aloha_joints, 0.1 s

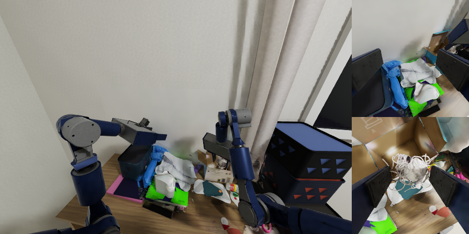R joints -43 110 85 -92 -34 124 33, 570 -235 159, 27 -23 -94, -64 -77 1, 60. L joints -127 -126 121 -125 11 114 6, 564 84 333, 68 -53 -50, -61 -79 -1, 85. Torso joints 444. Base. Camera 106 0 621, 91 0 -41, 0 -100 1
[-2.209, -2.198, 2.107, -2.188, 0.186, 1.985, 0.102, 0.99, -0.754, 1.914, 1.491, -1.606, -0.586, 2.168, 0.579, 0.70, 0.444, 0.000, 0.000, 0.000]

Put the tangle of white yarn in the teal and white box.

[-2.209, -2.198, 2.107, -2.187, 0.186, 1.985, 0.102, 1.00, -0.753, 1.911, 1.503, -1.575, -0.581, 2.131, 0.595, 0.58, 0.444, 0.000, 0.000, 0.000]
